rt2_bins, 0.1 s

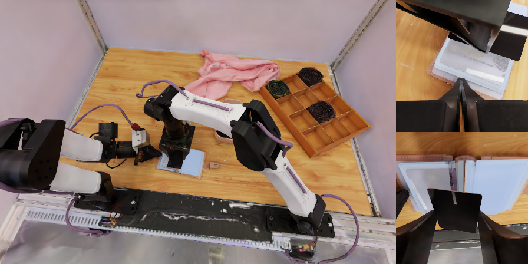R 174 102 46, -1 -4 -100, -8 -100 5, 52. L 181 173 21, 28 -90 -33, -96 -29 -1, 0. Camera -116 -3 714, 50 5 -86, 11 -99 0

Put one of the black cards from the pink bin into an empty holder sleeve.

0 130 128 124 128 128 128 120 128 128 128 128 128 128 255
